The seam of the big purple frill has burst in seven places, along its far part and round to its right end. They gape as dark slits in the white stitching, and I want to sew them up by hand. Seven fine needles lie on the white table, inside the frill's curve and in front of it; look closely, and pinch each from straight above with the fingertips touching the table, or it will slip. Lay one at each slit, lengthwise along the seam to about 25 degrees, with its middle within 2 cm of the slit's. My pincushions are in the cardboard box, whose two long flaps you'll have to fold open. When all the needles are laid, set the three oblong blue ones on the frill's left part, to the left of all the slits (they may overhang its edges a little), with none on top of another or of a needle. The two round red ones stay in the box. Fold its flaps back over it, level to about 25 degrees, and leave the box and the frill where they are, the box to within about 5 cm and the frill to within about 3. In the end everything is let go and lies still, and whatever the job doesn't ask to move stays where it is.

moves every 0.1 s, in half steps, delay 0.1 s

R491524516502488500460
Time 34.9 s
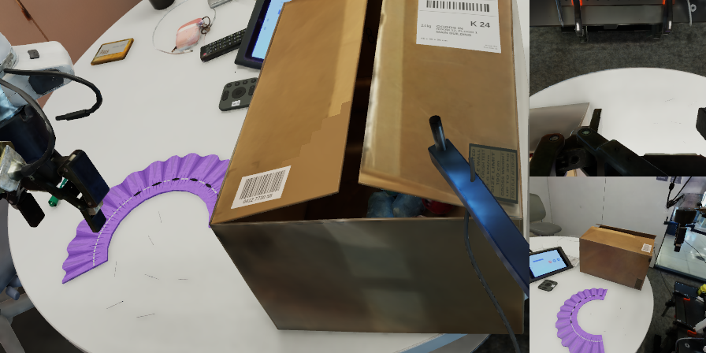C543 R388626374491599489406495534088e356532272

R481546533502478500460
R476564545504470500460
R472578551504466500460
R470584553504462500463
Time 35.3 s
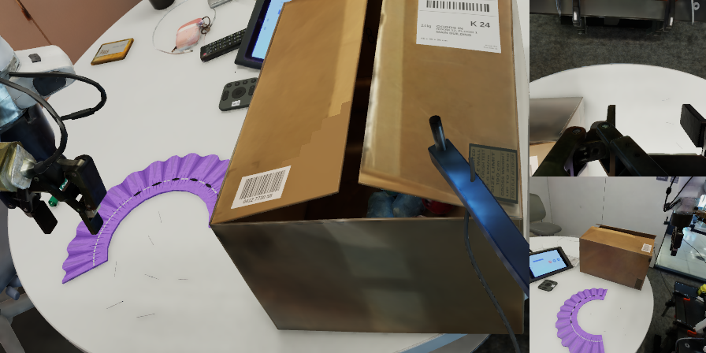C543 R385632380493599489403495523054e358531276

R472580551504462500473
R472580551504462500483
R472580553504462502493
R472576551504464502500
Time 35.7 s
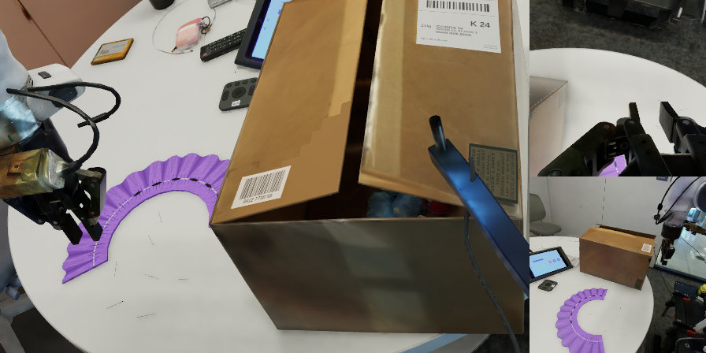C543 R381643387495599490400495505026e361529286

R472578551504462502500
R472578555504462502500
R472574555504462500500
R472576557504462500500
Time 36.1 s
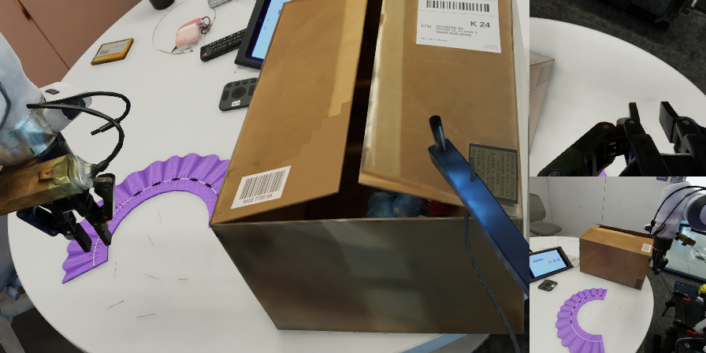C543 R376654394496600491401495487026e363528298

R472576561504460500500
R474574559504462500500
R476576561504462500500
R476578561504460500500
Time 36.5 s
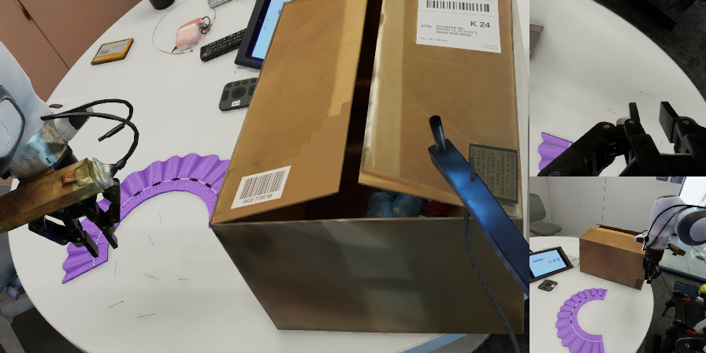C543 R371665401497600493405495470026e364530311

R478574559504462500500
R478578561504462500500
R476578561504462498500
R476578561504462498500
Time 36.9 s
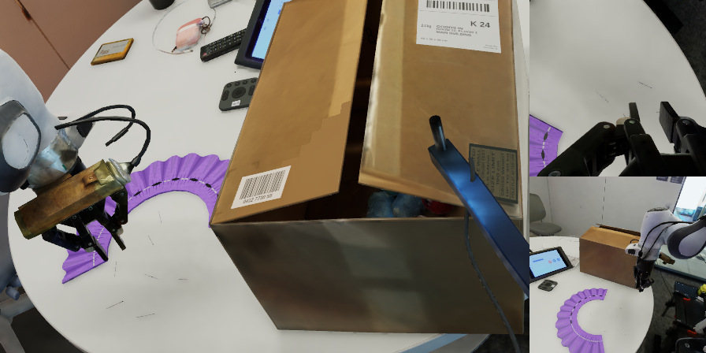C543 R368676409498600494412496454026e365533324

R476582561504460500500
R476586559504460500500
R478588557504460500500
R480592553506460500500
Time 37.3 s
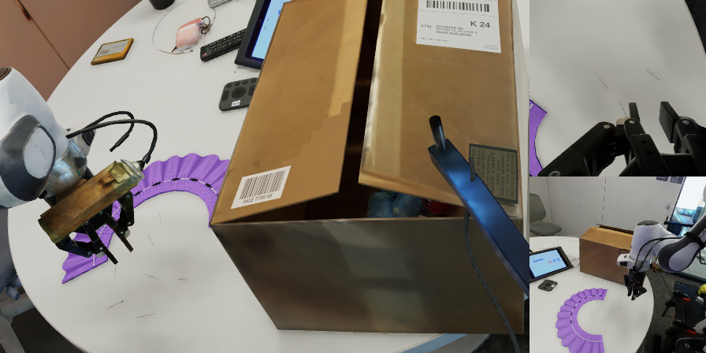C543 R363687416499600496422497438026e366539336

R482590547506460500500
R484582541504464500500
R489560532504472500500
R493550528504476500500
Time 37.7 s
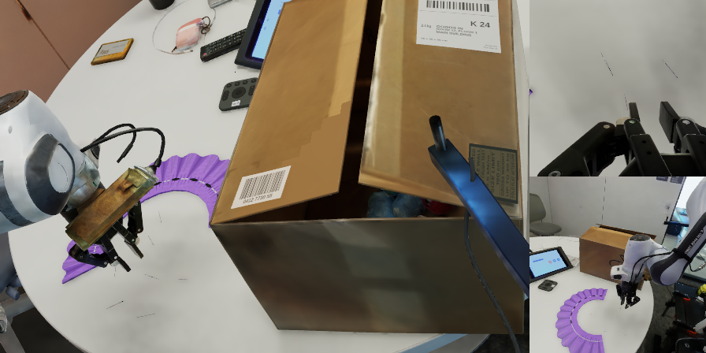C543 R361699421500600497433498426026e366546347

R495542522504478500500
R497538518504480500500
R497534514504482500500
R498530512504484500500
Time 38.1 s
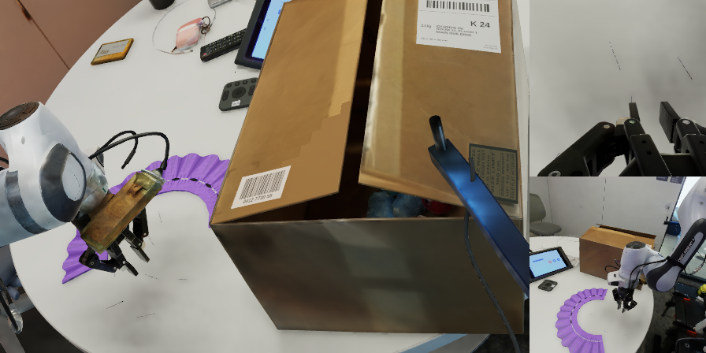C543 R360704424500600498438498421026e367550351

R498526510502484500500
R498522510502486500500
R498522510502486500500
R498522510504486500500
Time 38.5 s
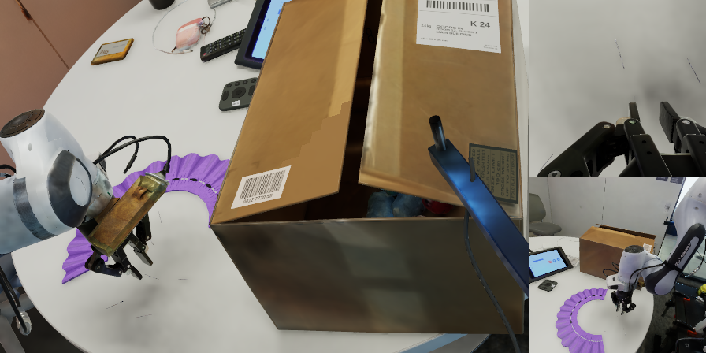C543 R360708425500600498443499418026e367553354

R500516508504488500500
R500512506502492500500
R500506504502494500500
R502502504
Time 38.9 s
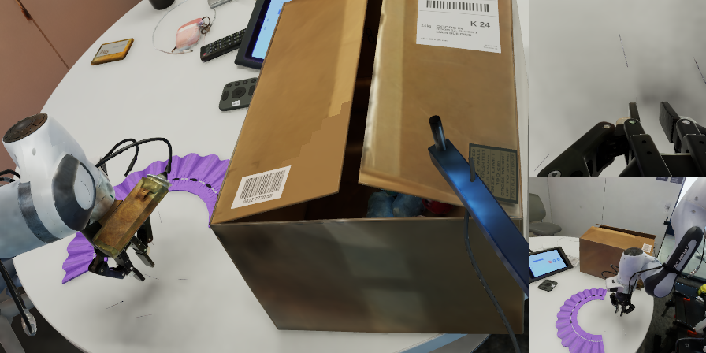C543 R359710425500600499446499416026e367554355

hold
hold
hold
hold
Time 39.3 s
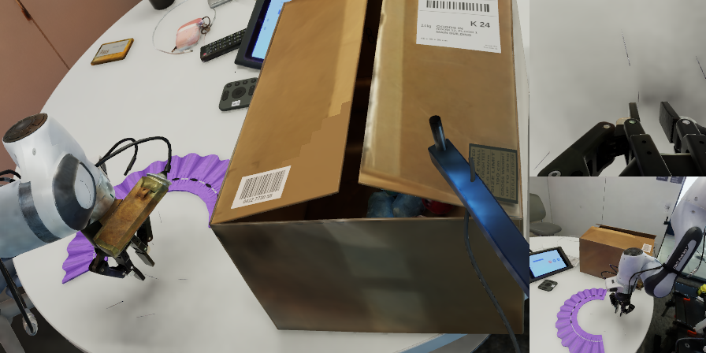C543 R359710426500600500447500415026e367555355

hold
hold
hold
hold
hold
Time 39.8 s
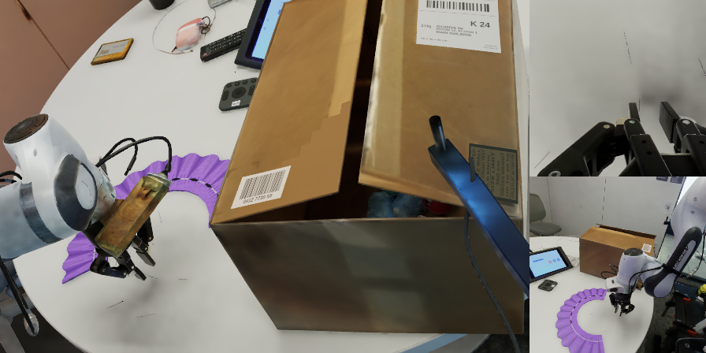C543 R360710426500600500448500415026e367555356

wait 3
R498504502
R500508506500498500500
R502510508
R502512512502496500500
R503514514
R504516512
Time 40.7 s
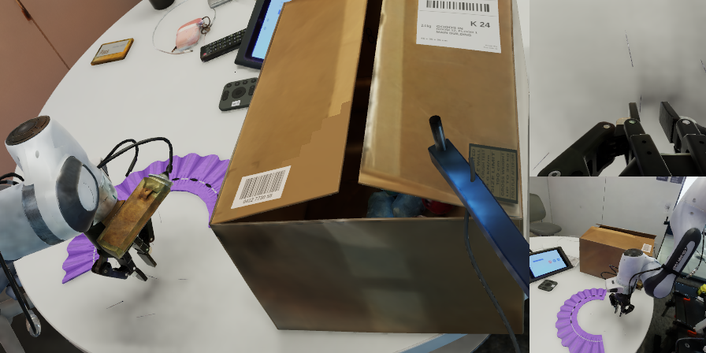C543 R360711426500600500449500414026e368556356

R502516510
R502516510
R502516510
R502516510
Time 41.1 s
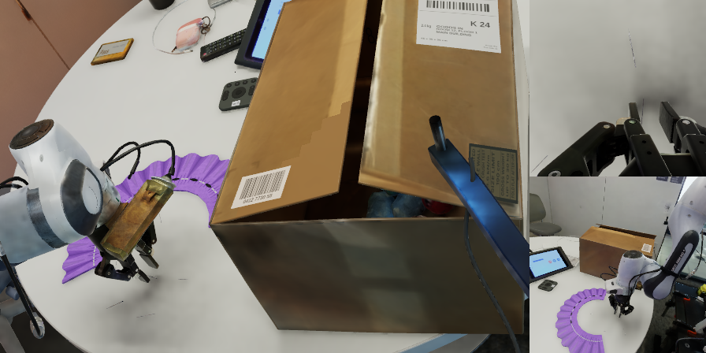C543 R360713426499600501449500414026e368557358

R504516508
R504516508
R504516508
R504516508
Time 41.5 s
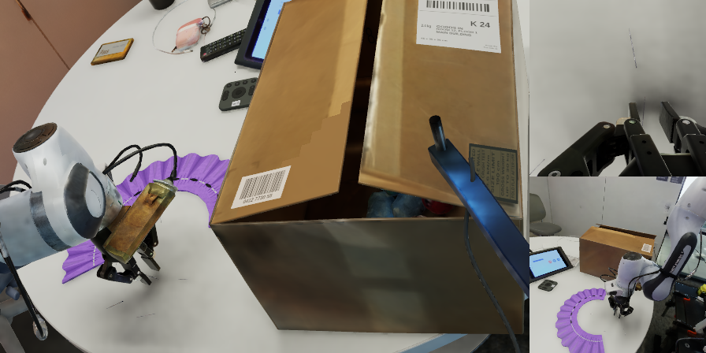C543 R359715426499600501449500414026e368558359

R506516508
R506516508
R506516508
R508516508
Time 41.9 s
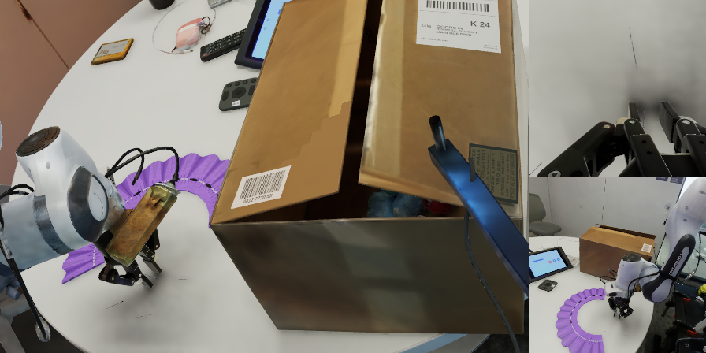C543 R359717426499600501449500414026e368560360

R508516508
R500500500500500500500
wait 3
R500502500498500498493
R500504500498500498493
R500506500498500498494
